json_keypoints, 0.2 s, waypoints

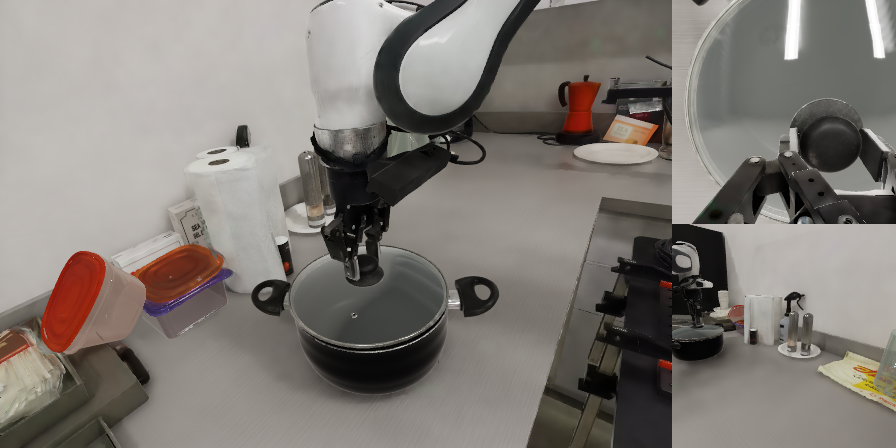R 517 251 153, 0 0 -100, 3 100 0, 45. Camera 251 594 445, 60 -66 -45, -77 -62 -12
{"arm": {"points": [516.8, 251.4, 273.5, 515.6, 218.2, 153.6, 517.5, 283.5, 153.3]}}

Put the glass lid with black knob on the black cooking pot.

{"arm": {"points": [516.5, 252.0, 265.6, 515.7, 239.2, 145.7, 516.4, 264.2, 145.6]}}
